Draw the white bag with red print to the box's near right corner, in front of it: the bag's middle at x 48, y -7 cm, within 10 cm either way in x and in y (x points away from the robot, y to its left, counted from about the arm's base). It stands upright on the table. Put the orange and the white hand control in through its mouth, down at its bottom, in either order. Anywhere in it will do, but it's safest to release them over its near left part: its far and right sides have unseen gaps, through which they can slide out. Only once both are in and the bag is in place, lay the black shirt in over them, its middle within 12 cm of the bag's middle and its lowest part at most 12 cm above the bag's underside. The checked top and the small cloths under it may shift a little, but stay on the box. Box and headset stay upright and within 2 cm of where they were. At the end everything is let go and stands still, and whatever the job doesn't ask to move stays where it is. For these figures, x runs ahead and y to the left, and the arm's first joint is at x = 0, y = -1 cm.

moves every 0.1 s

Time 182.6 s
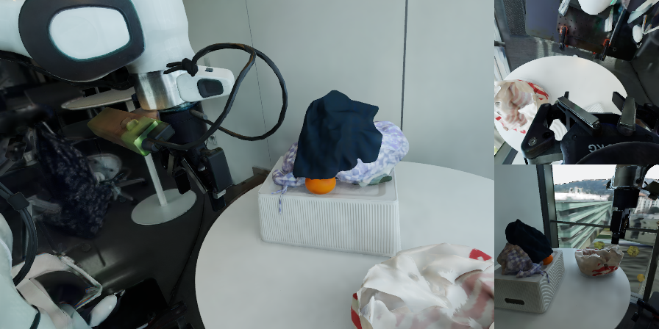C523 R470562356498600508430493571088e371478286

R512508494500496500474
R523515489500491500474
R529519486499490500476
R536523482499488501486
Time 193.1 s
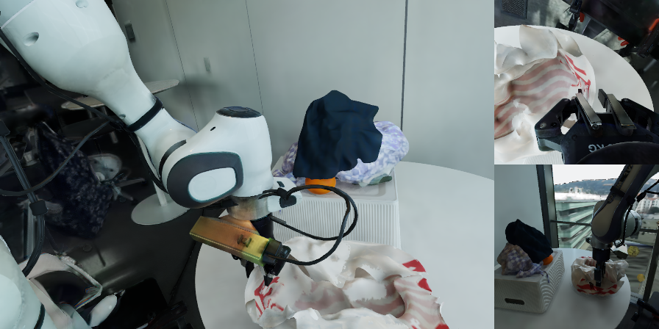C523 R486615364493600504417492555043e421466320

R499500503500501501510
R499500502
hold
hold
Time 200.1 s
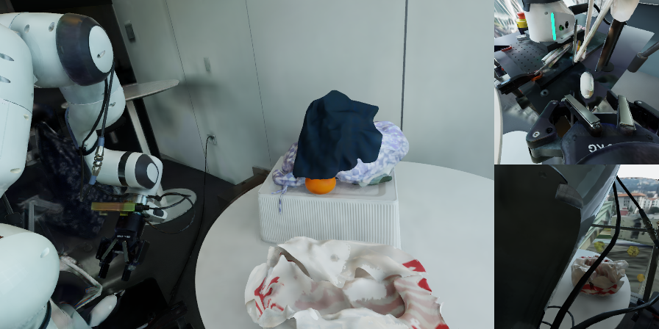C523 R390628391476556421404499528070e417493374

R499504496
R500504498
R501504500
R502503500
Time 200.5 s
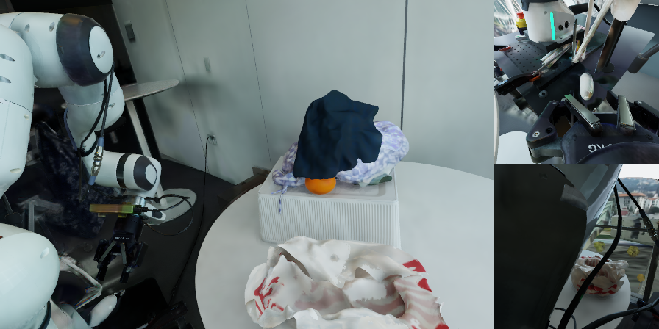C523 R389629390476556421404498528070e417493374

R502502501
R503501501
R502500501
hold
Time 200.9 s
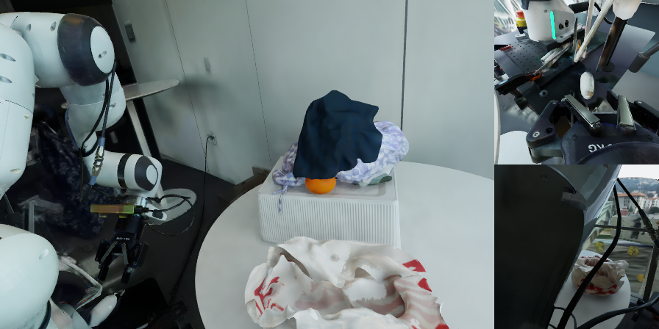C523 R390629391476557421404498528070e418493374

hold
hold
hold
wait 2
R497508491
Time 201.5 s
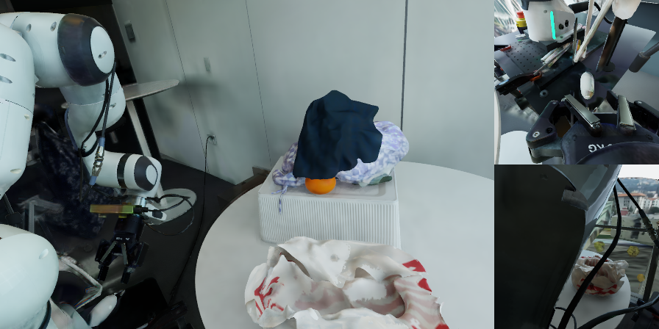C523 R389629390476557421404499528070e418493374

R494514483
R492518478
R492517477
R493515480
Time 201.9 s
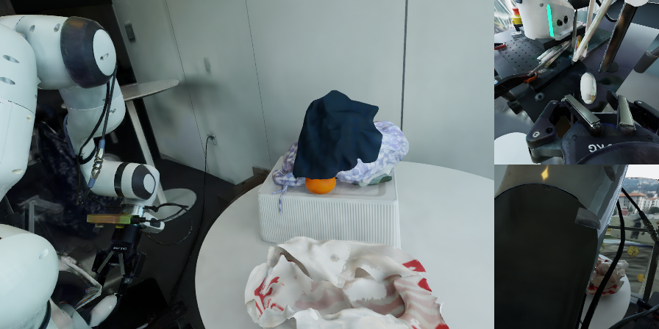C523 R388634385476557421404499528070e418494375

R494511483
R495508486
R496507488
R496506490
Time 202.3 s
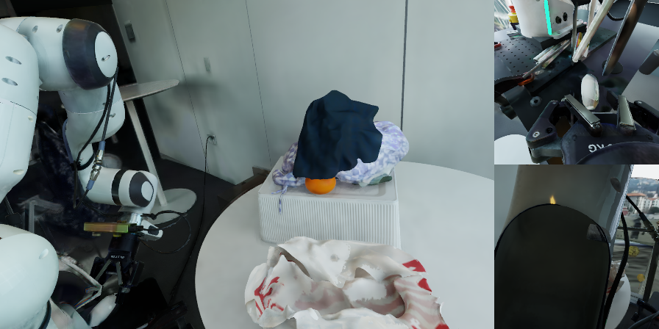C523 R387637381476557421404499528070e418495375

R496506491
R496506491
R496505491
R496503493
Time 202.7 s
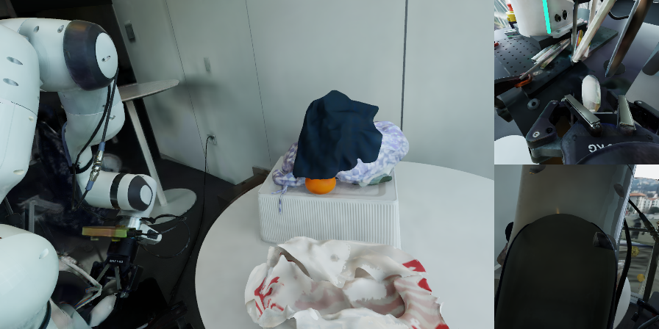C523 R386638379476557421404499528070e418495376

R497502495
R497500497
R497500498
R497500498
R498500498
R498500499499501500460
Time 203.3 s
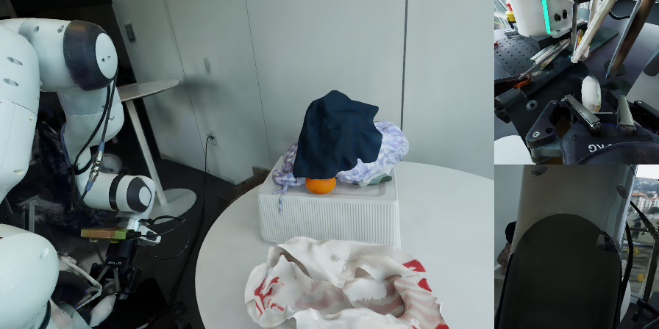C523 R386639379477557421404499528069e418495376

R498500499499501500460
R499499500500501500460
R499499500500501500460
R500500500500501500460
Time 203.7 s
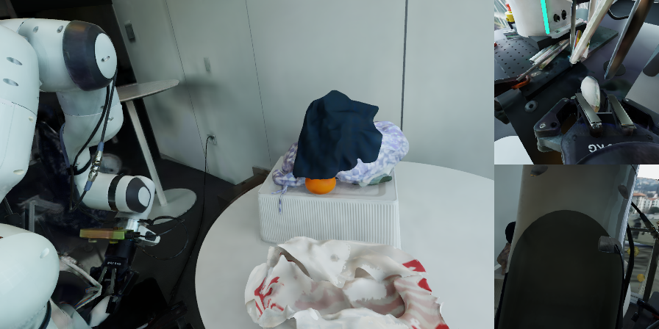C523 R385639378477557421404499528040e417495376

R501500500500501500460
R501500500500500500460
R501500500500500500460
hold
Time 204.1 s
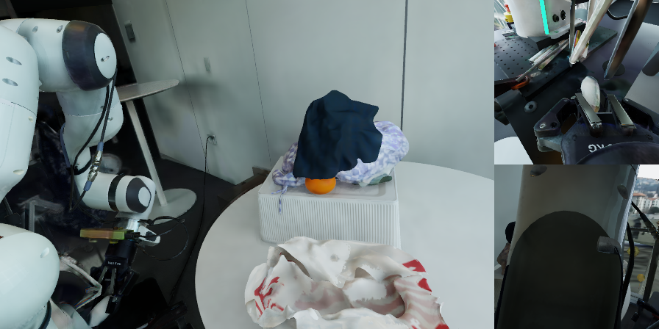C523 R385639378476557421404499529040e417495376

hold
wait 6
R506487517
R510475534
R517461550
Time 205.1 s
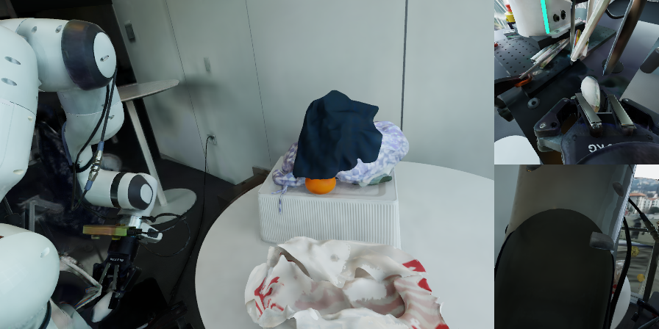C523 R387637383476557422404500530040e417494375

R520449558500499500490
R533443546504497498490
R544441530507496497490
R556443505510495495490
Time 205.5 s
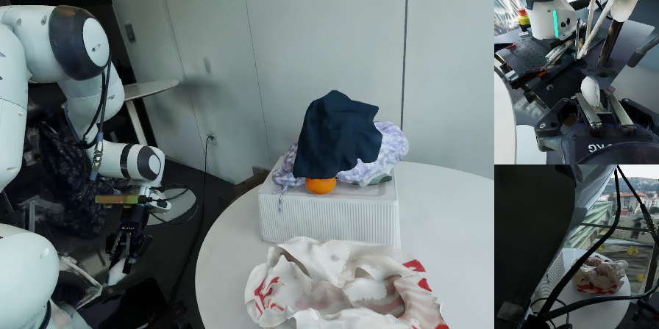C523 R395624397477562425404500529040e417489370

R562445486512495494490
R565447472513495493490
R565449464515495492490
R558457466515495492490
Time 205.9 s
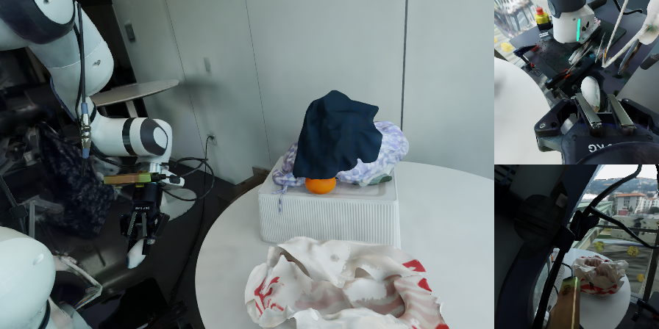C523 R414610393483572432404502527040e417477355

R550463468514495493490
R545468472513495493490
R532477479509495494490
R533480480509495494490
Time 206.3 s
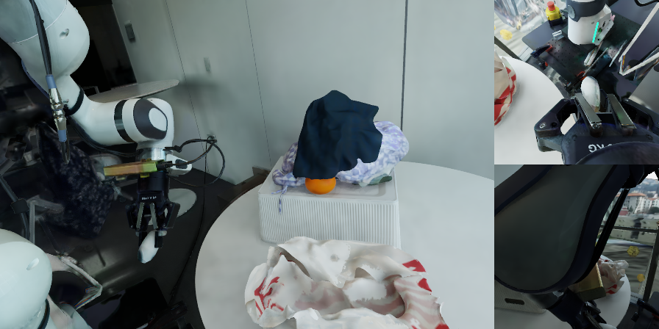C523 R426602386488579440403505526040e414469338

R537481481509495494490
R544480480510495494490
R536483483509496495490
R538483482509496495490
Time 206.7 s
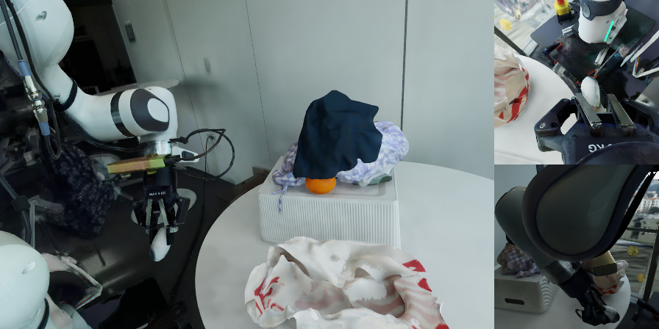C523 R435598381492584447403506524040e411466328

R540484481510496494490
R546483479510495493490
R537486482508496494490
R538487482508496494490
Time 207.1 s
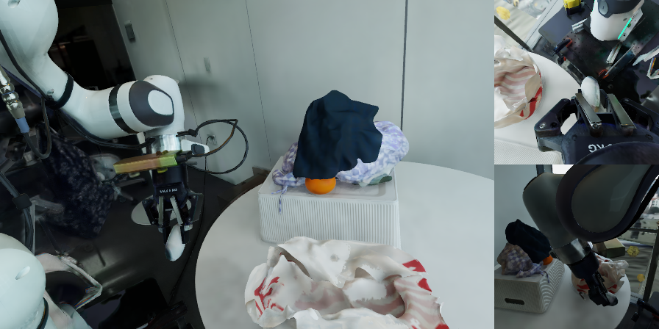C523 R446595377496589454403508523040e408465318

R541489482509496493490
R547489480510495492490
R538490482508496494490
R539491481508496494490
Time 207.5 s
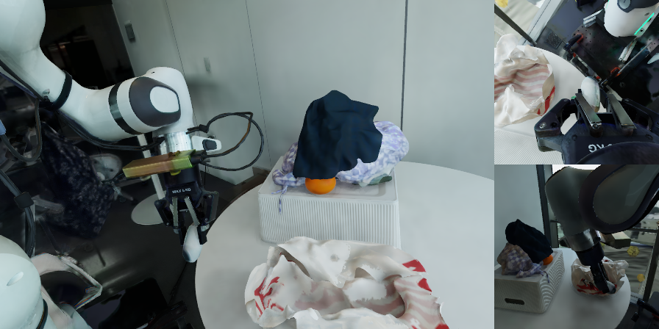C523 R456593372500593462403510523040e405464311

R541492481508496493490
R547493479509495492490
R538494482507496494490
R539494481507496494490
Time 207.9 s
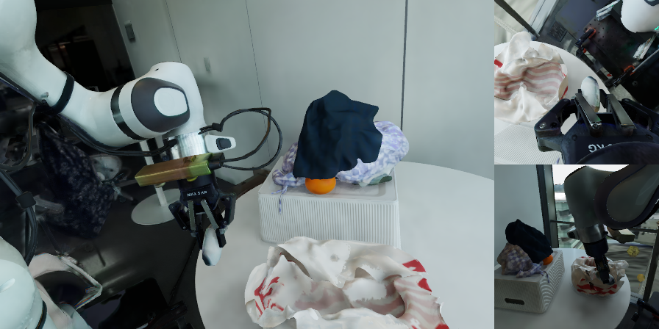C523 R467593367505595470403512522040e403465306

R542494482508496493490
R548494480509496492490
R539494482506496493490
R539493481506496494490
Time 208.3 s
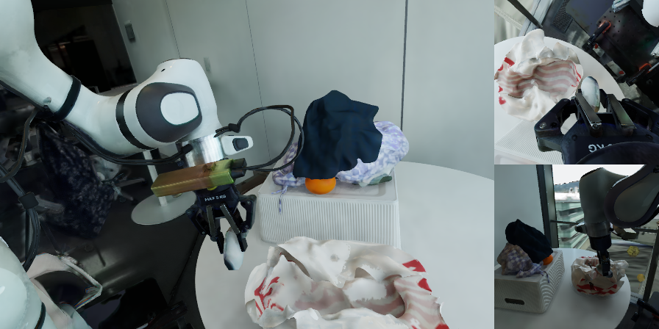C523 R478593363509597479403514522040e402465303

R541493482507496493490
R545493481508496493490
R539494482506496494490
R535494483505497494490
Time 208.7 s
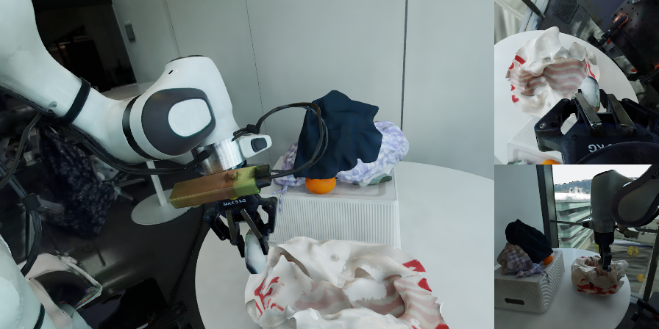C523 R488593358513598487404516522040e403465301

R531494486504497494490
R529495487503497494490
R526495488502497495490
R523496489501497496490
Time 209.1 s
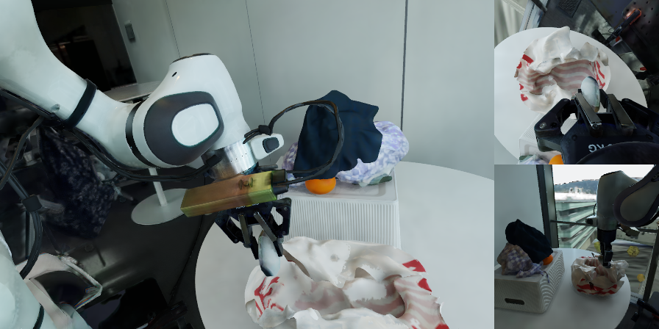C523 R494592355517598493404518522040e403465300

R521497490501497496490
R520497491500497496490
R520498491500497496490
R519498491499497496490
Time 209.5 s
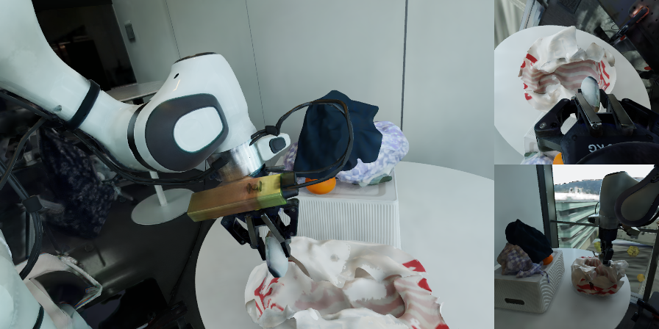C523 R497592354518598495404519522040e403466300

R519498491499497497490
R517498492499497497490
R515498494499498497490
R513497495498498497490
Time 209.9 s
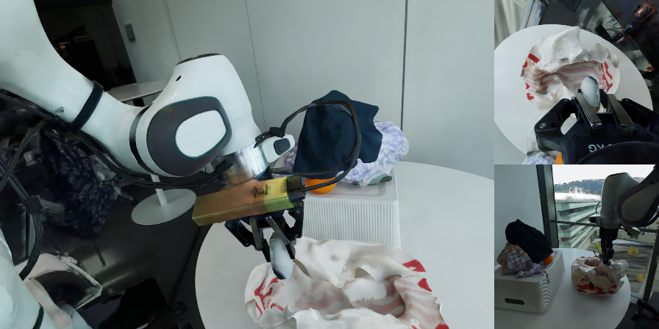C523 R499592353519598497404519521040e404465300

R512497496498498497490
R511497496498498497490
R511497495498498498490
R510498496498498498490
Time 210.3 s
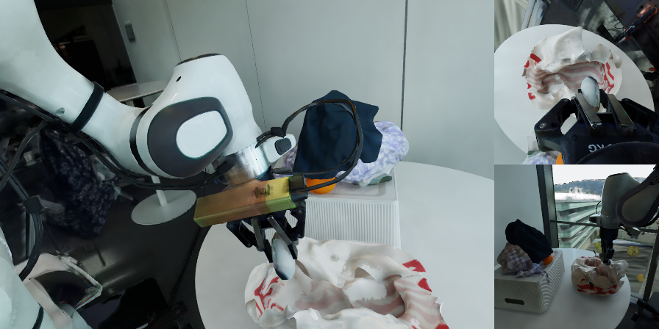C523 R500592352520598497404520520040e404465300

R508498498
R506498500
R503499501
hold
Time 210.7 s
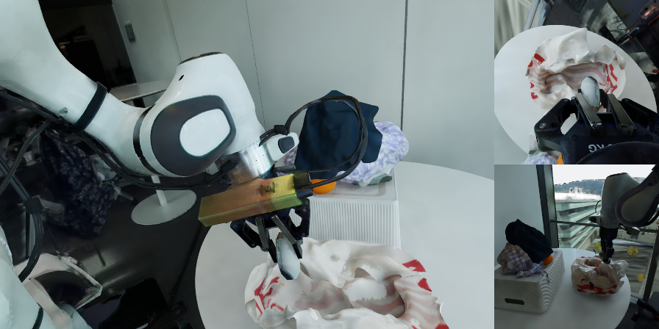C523 R502592352521598496404521519040e404465301

hold
hold
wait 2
R502514499
R506528499
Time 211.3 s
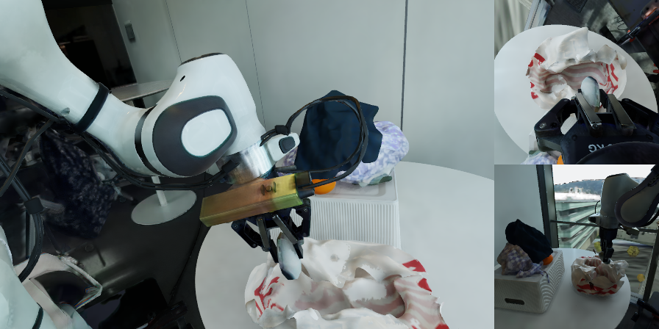C523 R502593352521598496404522518040e406465303

R506534499
R507544498
R508549497
R508548497
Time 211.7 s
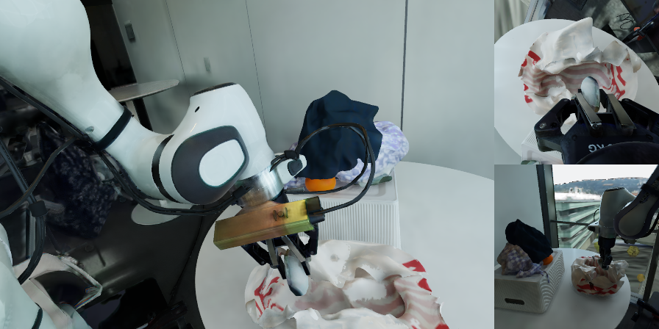C523 R504604352521598496404522517040e415465311

R510549496500503501490
R512548497500503500490
R513544497499503500490
R511533497499503500490
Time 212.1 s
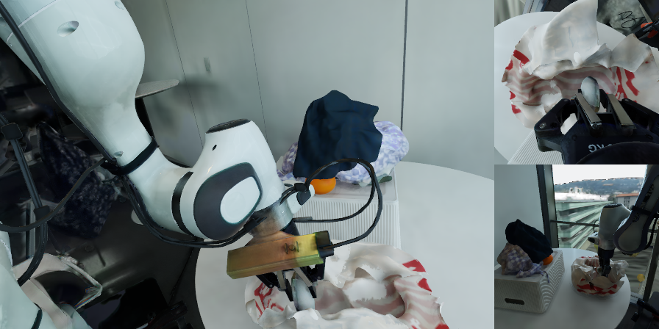C523 R506617351520598496404521517040e428468321

R511528497500503500490
R510523498500503499490
R509521498500503499490
R508518497500503499490
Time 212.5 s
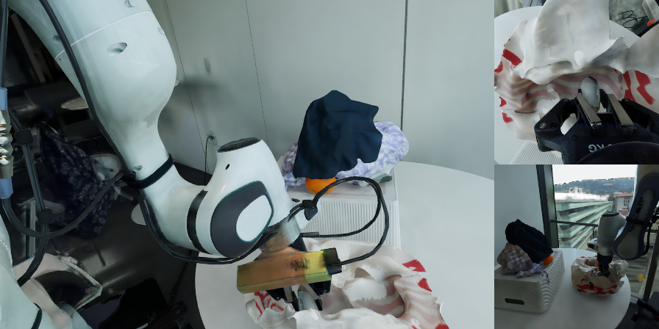C523 R508624351520598495404521517040e436471327

R507516498
R506513499
R505511499
R504510499
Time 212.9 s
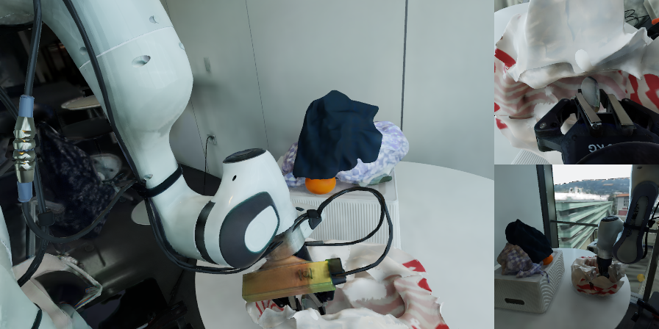C523 R509628350520598495404521517040e440474330

R504509499
R504507499
R503504499
R503502500
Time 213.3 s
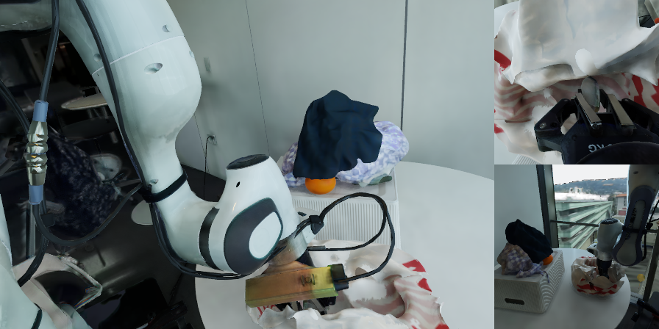C523 R510631350520598495404521517040e442475332

hold
hold
hold
hold
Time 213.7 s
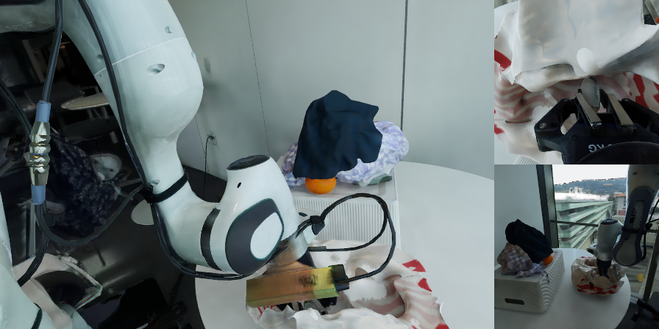C523 R510631350520598495404521518040e442475332

R500499500500502499519
R500499500500501500519
R499499499500501500519
R499500499500501500514
